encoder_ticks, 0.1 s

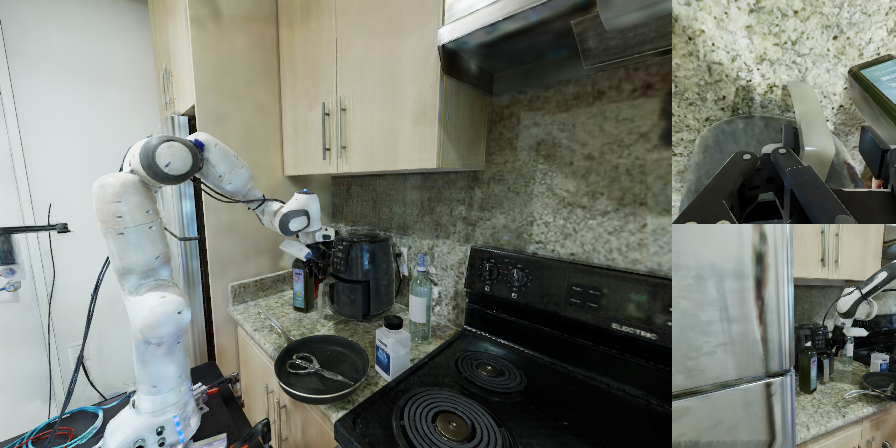R joints 4 -8 6 -136 11 141 -5, 522 111 185, 19 15 -97, -11 99 13, 51. Camera -48 -737 549, 62 77 -15, 78 -62 -1
2088,1955,2120,499,2175,3648,1990,51

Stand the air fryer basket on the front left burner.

2070,1979,2151,519,2106,3701,2210,51
